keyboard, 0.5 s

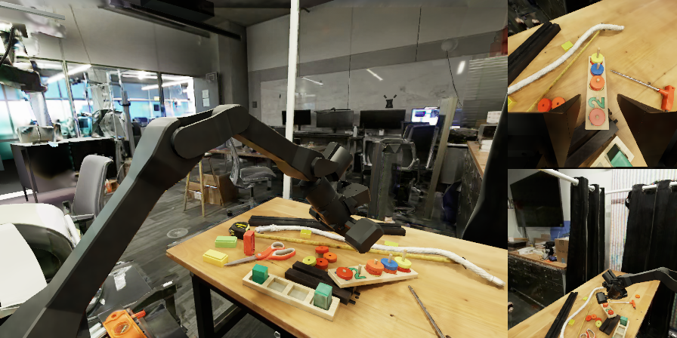R 224 290 511, 59 79 16, 28 -1 -96, 55. Camera 400, -1 22 98, 100 3 0

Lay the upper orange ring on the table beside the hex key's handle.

> d12 f17 w2 z2
